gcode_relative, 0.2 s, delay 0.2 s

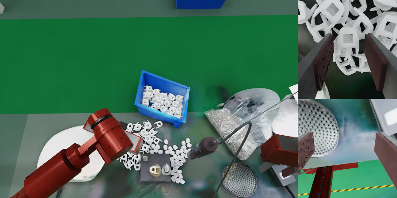R 396 -302 100, -26 5 -97, -20 -98 0, 59. L 493 173 39, 0 0 -100, -41 -91 0, 31. Camera 371 68 739, 38 1 -92, -1 -100 -1

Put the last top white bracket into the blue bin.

T1 G91 G1 X0.0 Y0.0 Z0.0 A0.0 B0.0 C0.0 S59.7
T2 G91 G1 X0.0 Y0.0 Z0.0 A0.0 B0.0 C0.0 S17.4
